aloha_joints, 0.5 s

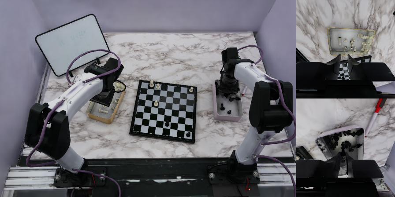R joints 1 105 71 -42 13 15, 351 -328 43, 23 -23 -95, -28 -95 16, 19. L joints -26 91 70 -64 -23 -99, 289 211 107, 23 33 -92, 95 -27 15, 26. Camera -169 45 953, 48 -1 -88, -2 -100 1
[-0.448, 1.593, 1.224, -1.109, -0.397, -1.728, 0.30, 0.017, 1.830, 1.242, -0.738, 0.228, 0.260, 0.22]

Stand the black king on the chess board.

[-0.509, 1.596, 1.479, -1.254, -0.151, -1.466, 0.44, 0.185, 1.470, 1.023, -0.592, 0.243, 0.258, 0.00]
